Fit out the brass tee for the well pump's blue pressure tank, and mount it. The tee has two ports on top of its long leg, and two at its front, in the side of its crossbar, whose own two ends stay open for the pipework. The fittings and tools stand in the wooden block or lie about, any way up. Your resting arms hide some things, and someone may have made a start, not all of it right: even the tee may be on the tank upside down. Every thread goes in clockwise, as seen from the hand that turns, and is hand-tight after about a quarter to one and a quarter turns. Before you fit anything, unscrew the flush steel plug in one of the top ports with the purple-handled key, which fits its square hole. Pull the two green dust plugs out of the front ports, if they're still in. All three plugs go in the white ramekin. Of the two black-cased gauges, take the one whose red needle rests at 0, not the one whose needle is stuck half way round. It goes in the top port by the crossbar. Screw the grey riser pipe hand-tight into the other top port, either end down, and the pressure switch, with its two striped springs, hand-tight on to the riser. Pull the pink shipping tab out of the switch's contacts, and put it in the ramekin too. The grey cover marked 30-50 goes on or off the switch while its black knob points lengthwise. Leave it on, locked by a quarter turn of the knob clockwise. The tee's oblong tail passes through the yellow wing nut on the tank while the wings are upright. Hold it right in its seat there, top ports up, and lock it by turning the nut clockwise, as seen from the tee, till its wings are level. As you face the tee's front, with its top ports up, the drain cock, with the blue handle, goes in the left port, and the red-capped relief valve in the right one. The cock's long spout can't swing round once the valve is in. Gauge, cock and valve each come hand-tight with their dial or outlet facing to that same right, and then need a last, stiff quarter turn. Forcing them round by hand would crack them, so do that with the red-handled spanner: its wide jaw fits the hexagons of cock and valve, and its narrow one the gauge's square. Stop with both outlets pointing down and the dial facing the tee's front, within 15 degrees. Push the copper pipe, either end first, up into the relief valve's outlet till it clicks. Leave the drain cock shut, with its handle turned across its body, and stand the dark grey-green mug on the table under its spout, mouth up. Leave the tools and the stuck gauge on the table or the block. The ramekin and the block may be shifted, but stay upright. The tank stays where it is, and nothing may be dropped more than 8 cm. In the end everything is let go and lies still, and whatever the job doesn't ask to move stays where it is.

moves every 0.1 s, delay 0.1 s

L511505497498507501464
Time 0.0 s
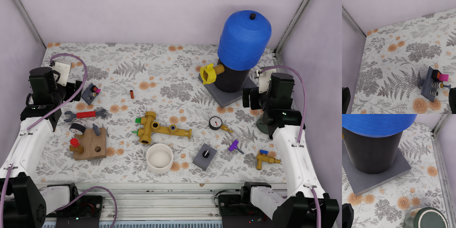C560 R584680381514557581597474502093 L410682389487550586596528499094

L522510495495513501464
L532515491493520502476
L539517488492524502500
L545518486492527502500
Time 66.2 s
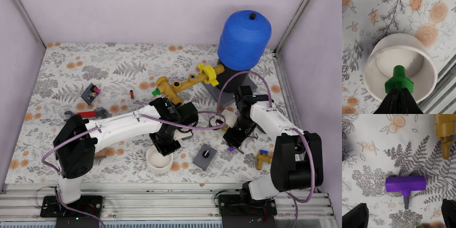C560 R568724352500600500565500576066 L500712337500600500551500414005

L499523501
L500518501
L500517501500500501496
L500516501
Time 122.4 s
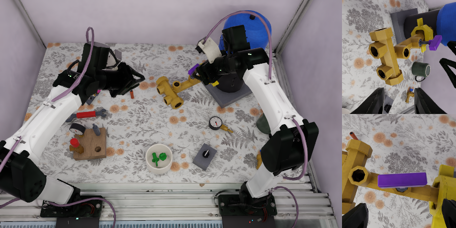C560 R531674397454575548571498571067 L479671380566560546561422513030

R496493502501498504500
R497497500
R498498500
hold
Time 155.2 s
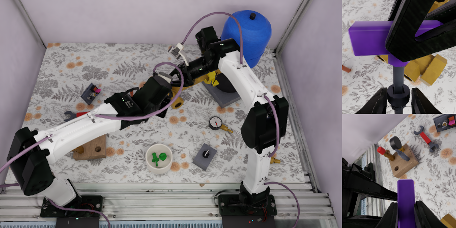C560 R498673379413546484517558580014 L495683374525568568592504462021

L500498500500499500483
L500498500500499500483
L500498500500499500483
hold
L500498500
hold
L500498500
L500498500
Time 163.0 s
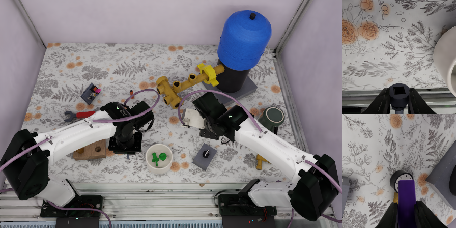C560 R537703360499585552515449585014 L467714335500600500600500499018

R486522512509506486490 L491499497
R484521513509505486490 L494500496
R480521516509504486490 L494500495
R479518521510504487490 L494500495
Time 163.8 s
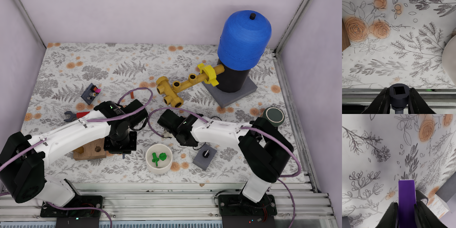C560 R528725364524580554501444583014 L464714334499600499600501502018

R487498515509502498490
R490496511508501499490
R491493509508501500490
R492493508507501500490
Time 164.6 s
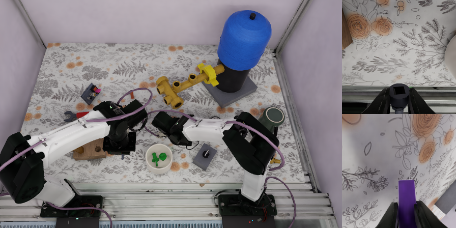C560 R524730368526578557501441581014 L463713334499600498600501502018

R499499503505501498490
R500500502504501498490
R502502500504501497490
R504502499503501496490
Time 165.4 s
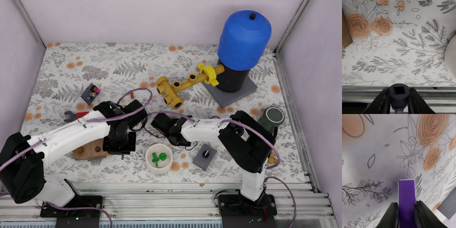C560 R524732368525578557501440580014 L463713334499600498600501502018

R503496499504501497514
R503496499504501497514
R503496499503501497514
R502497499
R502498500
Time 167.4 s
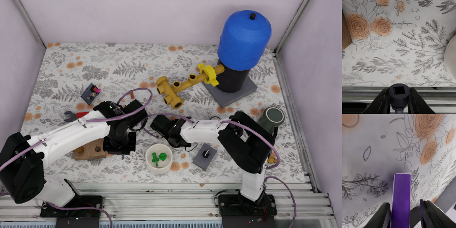C560 R525731368529575559500438578027 L463713334499600499600501502018

R498482483
R494474482 L500500500
R493474488
R493473490502501503500
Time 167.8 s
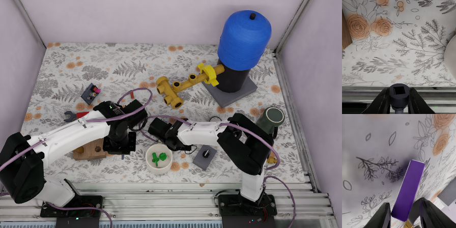C560 R525730363532576557497441581027 L463713334499600499600501502018

R494474492503502503500
R493475492503501503500
R492475494503501504500
R494477496503501504500
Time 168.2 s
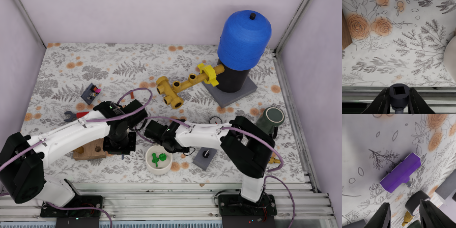C560 R522726360532576557497441580027 L463713334499600499600501502018

R495478498503501504500
R493479499504501505500
R492480499504500505500
R491479500504500505500
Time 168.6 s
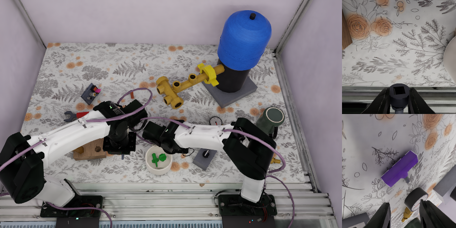C560 R521723358531576557497440580027 L463713334499600499600501502018

R493481501504500505500
R495482503503501504500
R497484503503501504500
R498485503503501504500
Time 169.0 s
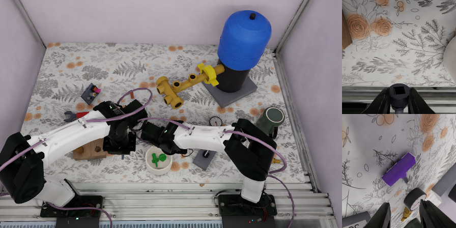C560 R520722357530576558498440580027 L463713334499600499600501502018

R498486503503501504500
R498487503503501504500
R498488503503501503500
R498491502502500502500
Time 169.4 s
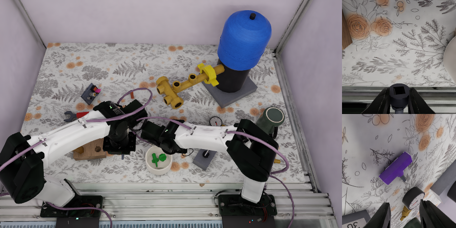C560 R519720357528576559499439579027 L463713334499600499600501502018

R499496502
hold
hold
hold
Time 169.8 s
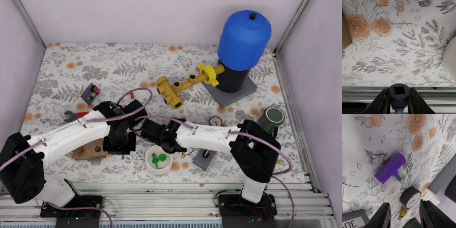C560 R519718358527575560501438578027 L463713334499600499600501502018

R506499498498504504500
R512496496495509508500
R518490496494514513500
R521487495492517517500
R522487496491519519500
R520489495491519520500
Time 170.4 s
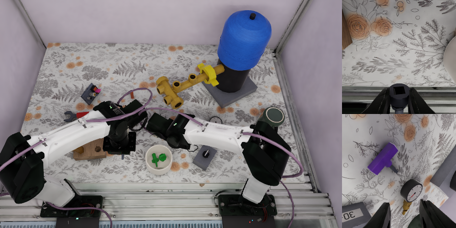C560 R523713359525579556516439578027 L463713334499600499600501502018

R518491496490519521500
R516492498490519522500
R514492500490519523500
R511492501491518524500
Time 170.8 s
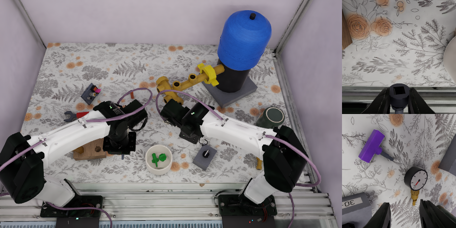C560 R531708359521585548541448575027 L463713334499600499600501502018

R508492503491518525500 L501500501
R506492505492518525500 L501500501501499500490
R505493507492518525500 L509501500501501499490
R503493509492517526500 L518501499501504499490
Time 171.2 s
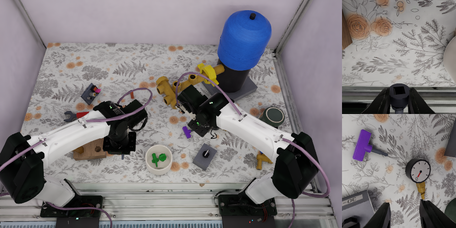C560 R537704362512591540564462567027 L463713334499600499600501502018

R504494510493517525500 L529502498500507499490
R504494513494517524500 L537503497500509500490
R503495514495516523500 L543502499501510500490
R502496515495516523500 L544500500501510499490
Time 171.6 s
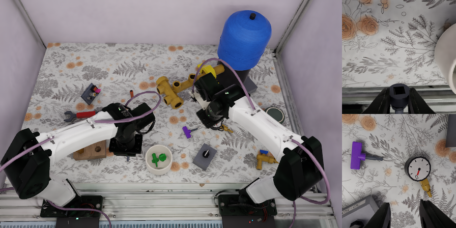C560 R542702365502594535582478554027 L470715333498600498600502495018

R500498515496513521500 L544500500501510499490
R498498515497511519500 L544500500501510499490
R493499512498506515500 L546501500501510498490
R490500509499503512500 L548502501502510497490
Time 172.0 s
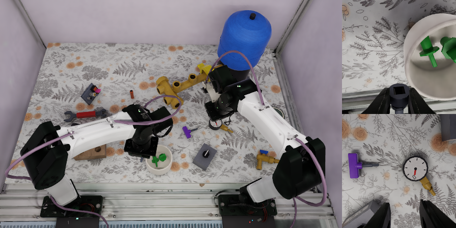C560 R547701368496595532591491540027 L482715332498600498599502484018

R488501507500500509500 L536501502502507497490
R488502507500500508500 L529507501502505497490
R489502507500500507500 L523513500501505498490
R490502507500500506500 L518519499500504499490
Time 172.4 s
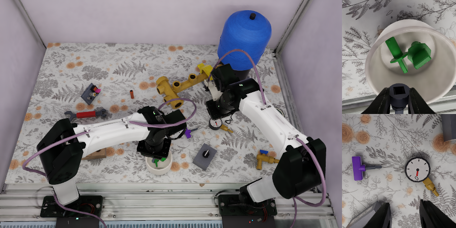C560 R546700369492595532592494538027 L491717333500600500598500478018

R491502507500499505500 L514522499500503500490
R494503505500499504500 L509521499
R496502504 L505519498
L502516496
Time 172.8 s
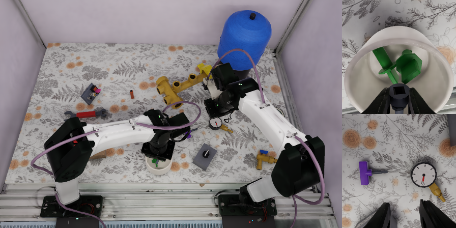C560 R544701370488594532592499539027 L495721333501600500597499477018

L501517496499502502490
R501501499 L499519495498502502490
R502501498 L499522495498502503490
R502501498 L498525494498502503490
R502501498 L498528494498502503490
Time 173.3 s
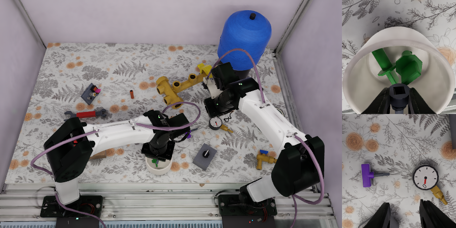C560 R543701371486594532592500539027 L495722333501600501597499477018

R502501498 L498528494498502503490
R502501498 L498528495498502504490
R501501498 L497528495498502504490
R501501498 L497528495498502505490
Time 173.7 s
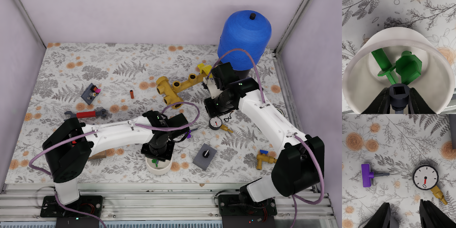C560 R543701371486594532592500539027 L495722333502600501597498477018

R501501498 L498528495498502505490
R501501498 L498528494497502505514
R501501498 L498528494497502505511
R501501498 L498528494497502505510
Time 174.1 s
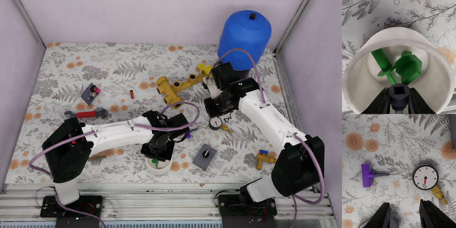C560 R543701371486594532592500539027 L495723333502600501597498477023

R501501498 L499518495498502503500
R501501498 L501504497
L499504498
L499504498
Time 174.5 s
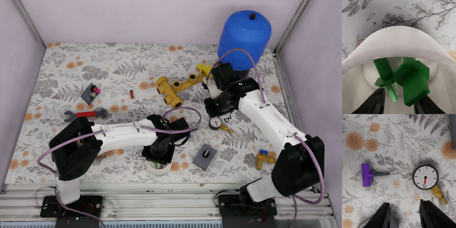C560 R543701371486594532592500539027 L494728332499600499597500476029

L499504498
L498503498
L498503499
L497503499
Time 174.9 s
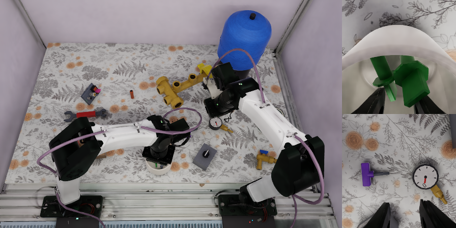C560 R543701371487594532592500539027 L495728332500600499597500475029

L497503500
L497503500
L497503500
L497503500
L497503500
L497503500
L497503500
L497503500
R503504500499493498511 L495499499499500502500
R506509499497486495511 L493496497499500503500
R511516499495481493508 L493492497499500504500
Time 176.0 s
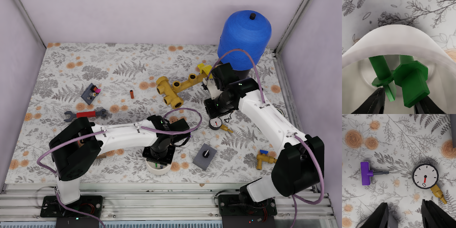C560 R544701370487594531591499541034 L495728332500600499597500475029

R515523499493479492500 L494487498499500503500
R517530499490477492500 L492482498499500504500
R518534498489476492500 L493477499499500503500
R517533498488476492500 L496470500
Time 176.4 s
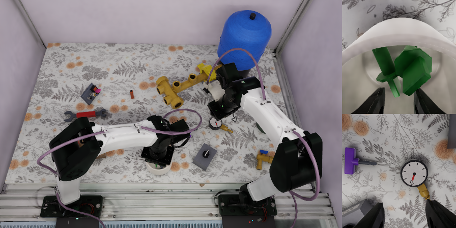C560 R549706371490596526583494556038 L493728331497600497597503475029

R516532497488476493500 L498463501500500501500
R515531497488477494500 L501456503501500499500
R515529498489479494500 L503453504
R511522498491484496500 L502458503502500497500
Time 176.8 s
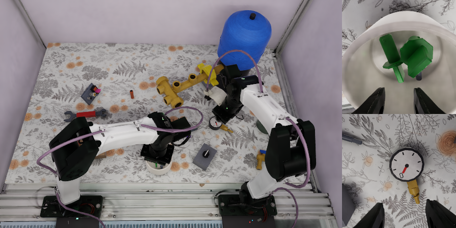C560 R555714371494599514569494572038 L493723330494600496597505474029

R509519498492486497500 L502462503503500497500
R508517498493488497500 L502466503503499496500
R508516499494489497500 L504465504503499495500
R508516499494491497500 L506465505504499494500
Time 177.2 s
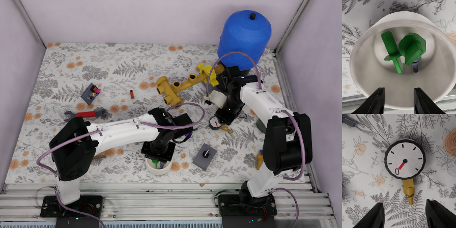C560 R558719371496600508559496581038 L493719331494600495597505474029

R506513499495493497500 L504468504504499494500
R507512499495494497500 L503471503503499495500
R507512499495495497500 L502473503503499495500
R508513499495495497500 L502473503503499495500
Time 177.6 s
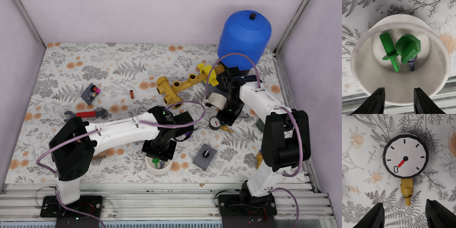C560 R559721371497600506553497585038 L494717331495600496597504474029

R508513500495495497500 L502473503503499495500
R506511500495496498500 L502473503503499495500
R504509500496497498500 L502476503503500495500
R502507500497499499500 L501484502502500497500
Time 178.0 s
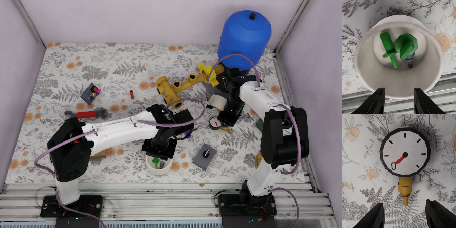C560 R561723371498600503549498587038 L495713332497600497597502474029

R502505500 L499495501
R501505500 L499503500
R501505500 L499505501
R501504500 L500505501
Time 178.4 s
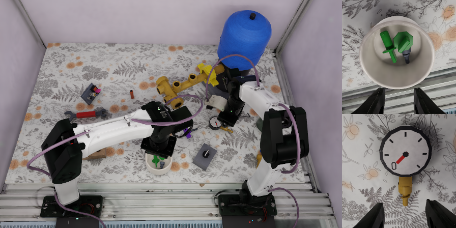C560 R561724371499600502549499587038 L495709332500600499597500474029

R501503501 L500505501
L501505501
R501498502 L500505501
R500497502 L500505501
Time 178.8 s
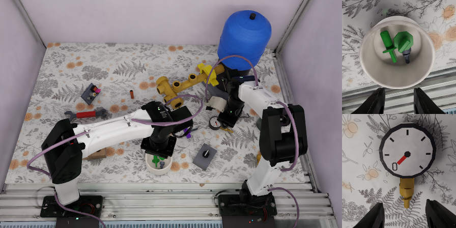C560 R562725371499600500549500587038 L495709332500600499597500474029

R500497502 L500504501
R499497502 L501504500
R499498502 L501503500
hold
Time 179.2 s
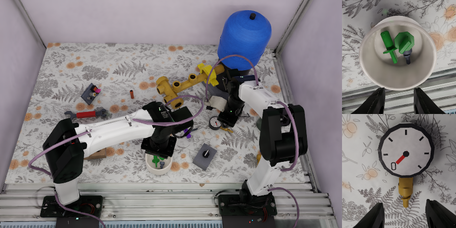C560 R562725371499600500549500587038 L495710332499600498597501474029

hold
hold
hold
hold
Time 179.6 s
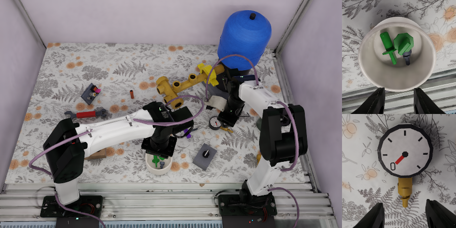C560 R562725371499600500549500587038 L495710332499600499597501474029

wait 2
R499503502501499501500
R499507505502499502500
R499513505
R499518504
R499522500
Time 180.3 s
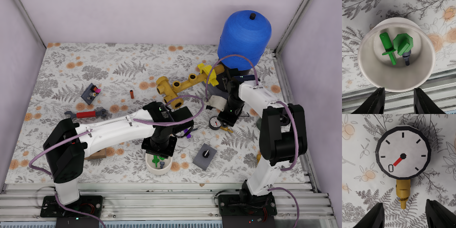C560 R562725372499600501548499588038 L495710332499600499597500474029

R499524495
R499522493
R499520494498500501500
R499518495
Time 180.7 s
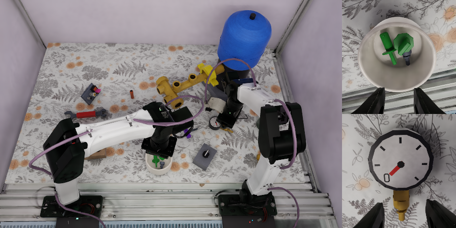C560 R562730372499600502548499588038 L495710332499600499597501474029

R499518495
R499517493
R499516491
R499516490497500501500
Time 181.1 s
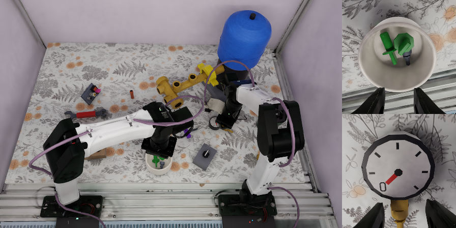C560 R562732373499600502548498588038 L495710332499600499597501474029

R499514491497500501500
R499512492
R499510492
R499508492
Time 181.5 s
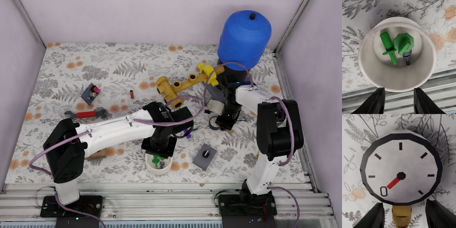C560 R562734372499600501548499588038 L495710332499600499597501474029

R498508493
R498507493
R498504496
R498502499
